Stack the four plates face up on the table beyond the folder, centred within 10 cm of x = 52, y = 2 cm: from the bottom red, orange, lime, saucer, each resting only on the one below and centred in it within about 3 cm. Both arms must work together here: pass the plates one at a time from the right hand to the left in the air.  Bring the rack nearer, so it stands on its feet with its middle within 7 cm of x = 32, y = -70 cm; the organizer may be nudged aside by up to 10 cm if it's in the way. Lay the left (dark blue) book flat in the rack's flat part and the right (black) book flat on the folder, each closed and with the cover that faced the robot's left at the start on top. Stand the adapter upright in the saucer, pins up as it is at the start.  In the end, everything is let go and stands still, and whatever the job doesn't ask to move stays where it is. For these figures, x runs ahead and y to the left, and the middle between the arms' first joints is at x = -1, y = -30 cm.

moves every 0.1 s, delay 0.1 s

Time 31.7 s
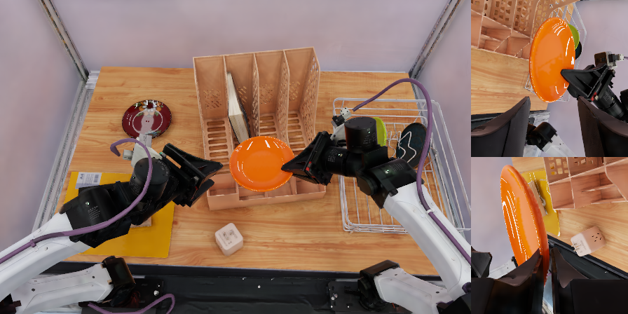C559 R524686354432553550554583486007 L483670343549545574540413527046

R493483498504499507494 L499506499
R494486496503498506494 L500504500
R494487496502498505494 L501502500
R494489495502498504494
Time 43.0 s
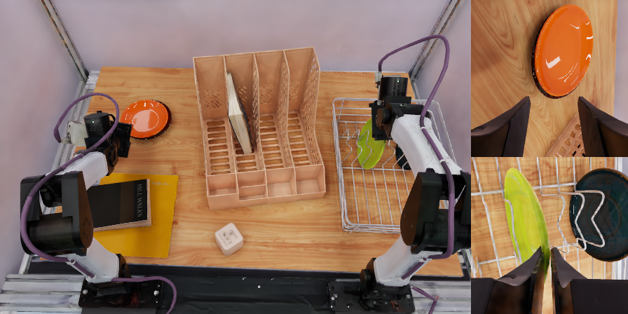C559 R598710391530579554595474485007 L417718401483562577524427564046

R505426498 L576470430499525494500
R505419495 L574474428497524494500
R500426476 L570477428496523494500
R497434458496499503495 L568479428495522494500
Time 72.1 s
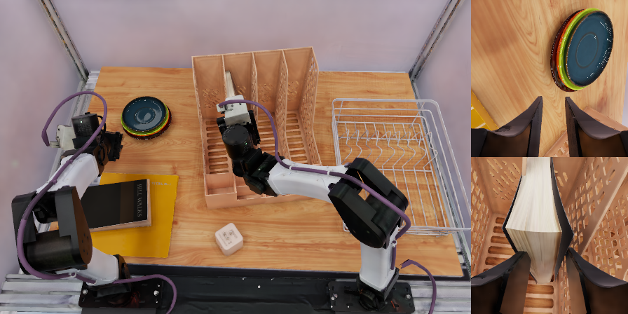C559 R498701399491520598597481513038 L411718395480570569522435572019

R500498500 L500499502
L500499502
L500499502
L500499502
L500499502
L500499502
L500499502
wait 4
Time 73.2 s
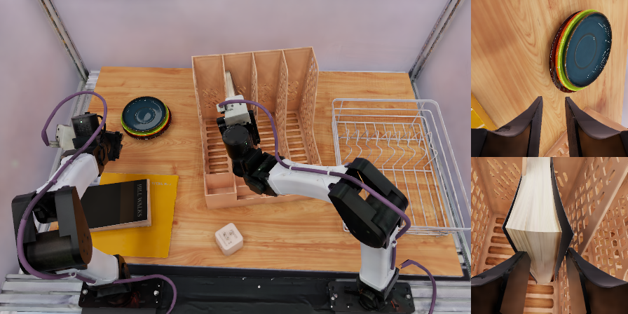C559 R498701399491520598597481513038 L411718395480569569523434572019

hold
R502490496500500501490 L506499495499504501540
R503482492499500502490 L512498490499509503540
R506463483499500504490 L527493476497521508540
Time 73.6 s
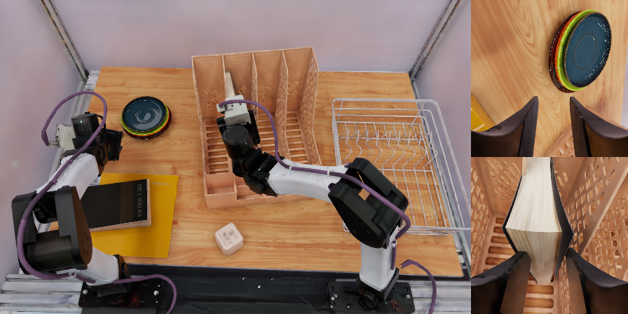C559 R498701398491520598597481513038 L411718396480569570523434572043

R510446475499501506490 L541490463496533512520
R512434469499502507490 L556488450493544516516
R511429466499502508490 L564490442491551519507
R513435461498501507490 L566497436489554521500
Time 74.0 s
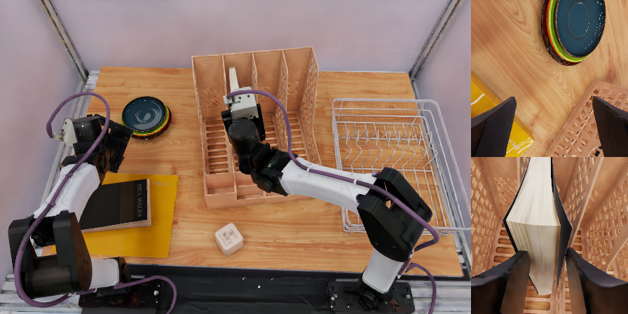C559 R500686393488519598598488514038 L420711388490566575548437562076

R517447456497500505490 L566504432487555522500
R523465446495497501490 L563509430487555523500
R525475439495493499490 L560511430488555523500
R533484438495484498490 L555510434491552522500
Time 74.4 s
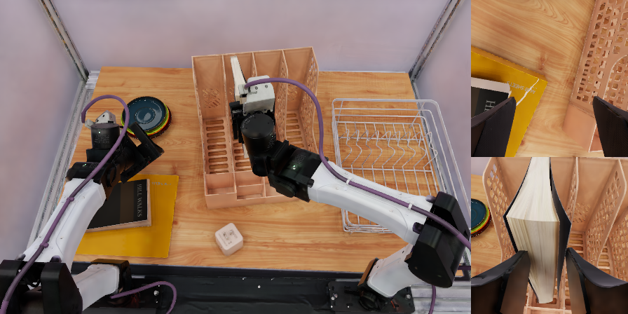C559 R503664379482515597598498518038 L440707373514570570583454530076

R542495440496476496490 L550507438495549521500
R547509451495471494490 L546506443498547519500
R544515461495467493490 L543506447500545518500
R546525476490478500490 L540508450502544518500
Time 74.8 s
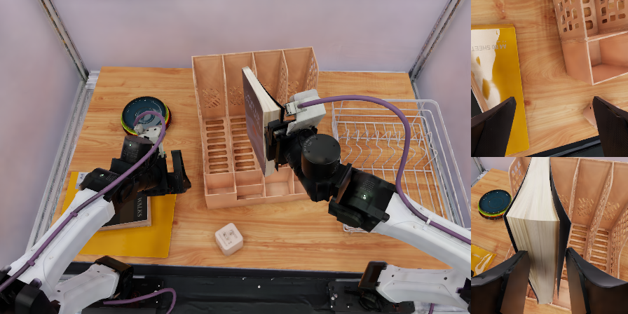C559 R518654360462512592592504538038 L459709355533576556594470484076

R547535483484487507490 L539509451503543518500
R546543488477498515490 L538509453504542518500
R546545492472506522490 L538510455504542518500
R543541494470510527490 L535509460505539517500
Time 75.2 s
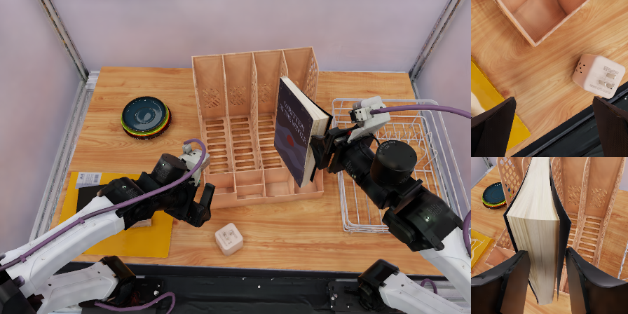C559 R538656356457513589590513542038 L472711341544579543583483447076

R541537496470512530490 L533507464505537515500
R538534497471512531490 L524504473505528512500
R536533497473511531490 L516502481504521509500
R533532497474509532490 L506500491503512506500
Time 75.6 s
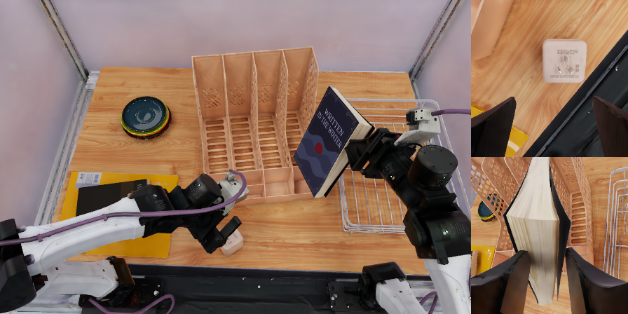C559 R560663355474523594588545513038 L485715327546584527556496417076

R533531497475508533490 L501498496502506504500
R536533498473509536490 L499498498501504503500
R540533498472511539490 L499498498500503503500
R544529497472512542490 L499498497500503503500
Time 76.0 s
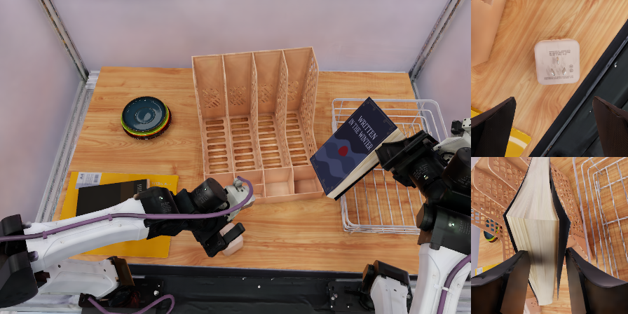C559 R578669354488535593573566485038 L486715326546585526551499414076

R545523496475514543490 L499498497500502502500
R543520495477514544490 L498498497
R542521495478515544490 L497500498
R536521494479514544490 L498500499
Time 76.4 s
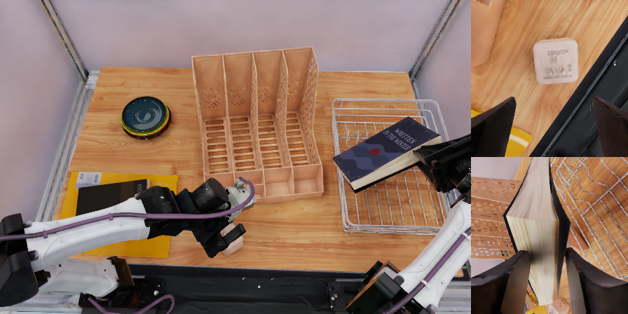C559 R600677354498553585542577453038 L486715326545585526549500413076

R531518494481514542490
R516514495486510538490
R504511495489508533490
R491508495493505528490
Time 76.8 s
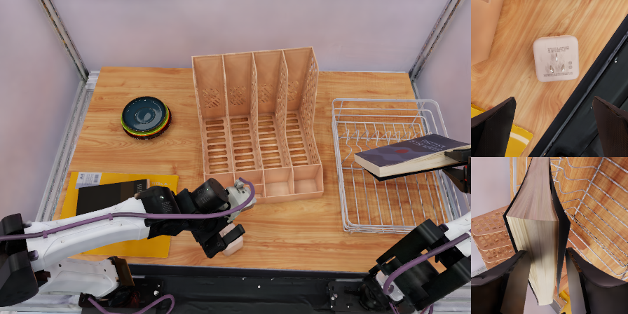C559 R616681353497565576515575436038 L485715326545586525549500413076

R484505495495503524490
R483504496497501521490
R483504497497501520490
R484504497497501520490
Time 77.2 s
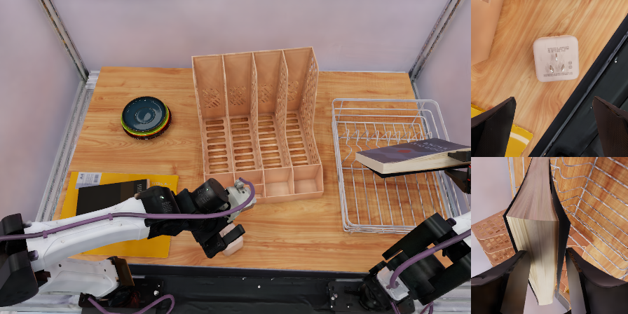C559 R617682353496567574510574434038 L485715326545586525549500413076

R484504497498501519490
R485503498498500518490
R484502498499499515490
R484499499500498512490
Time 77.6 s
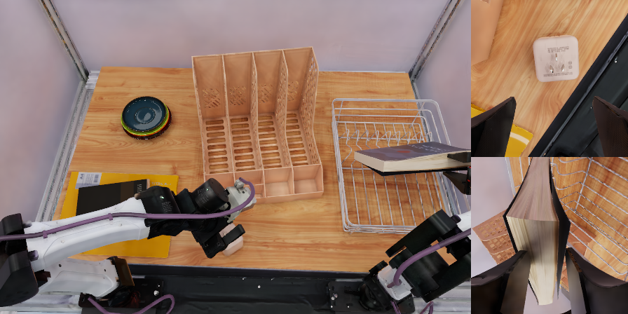C559 R617684352492569572502573431038 L485715326545586525549500413076

R486496499501498508490
R490496499502498505490
R494497500501499503490
R497498500
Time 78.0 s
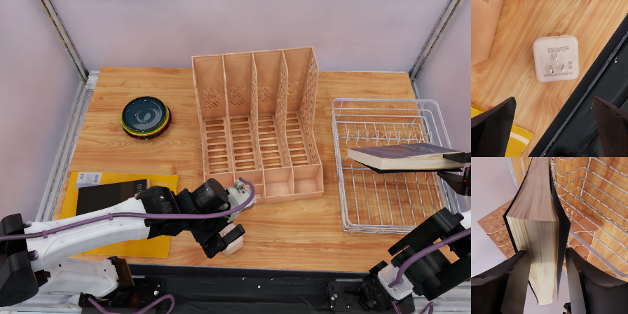C559 R613683352485567572496573432038 L485715326545586525549500413076

hold
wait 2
R501507500500502497490 L503507501500498500500
R501514500500503495490 L505515501500497500500
R502530499500507492490 L510529503500494500500
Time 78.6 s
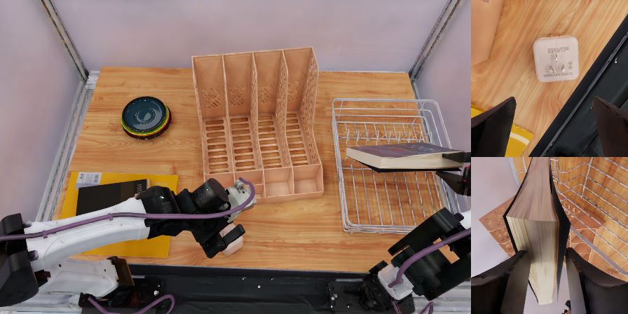C559 R613683352485567573495573432038 L486715326545585526549501413076

R502544498499511489490 L512545504499492501500
R506554498498514486490 L511554505498492502500
R511556501498515483490 L512552508499494501500
R516551504498512484490 L513539509500496499500
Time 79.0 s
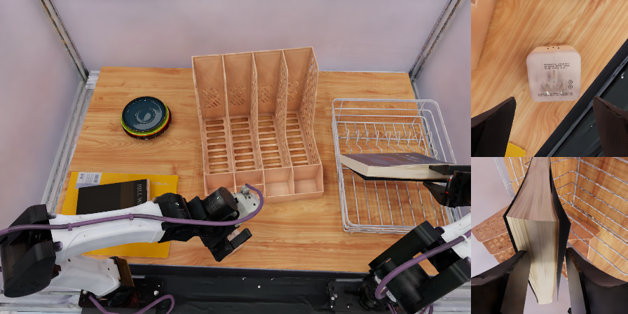C559 R609694350492566574491574433038 L489726326542587527553501415076

R520551504497509484490 L512529508501497497500
R523550502494506484490 L507519506501497498500
R524549499492505483490 L501513503
R521541496491503483490 L497510501
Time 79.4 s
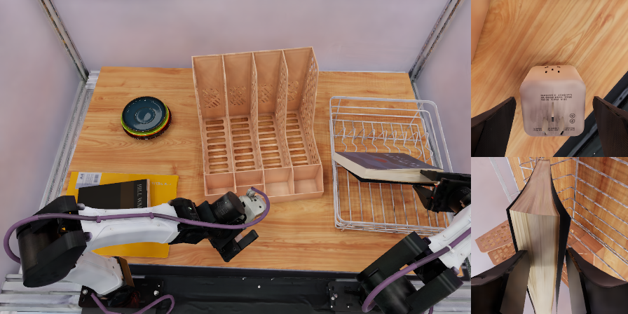C559 R608702353498561579486578439038 L493732329543585529554501416076

R519537494489502484490 L495510499
R518534494487503484514 L493510498498499502460
R517532495485503484514 L492509497498499502460
R517536494482503483527 L492509497498499502460
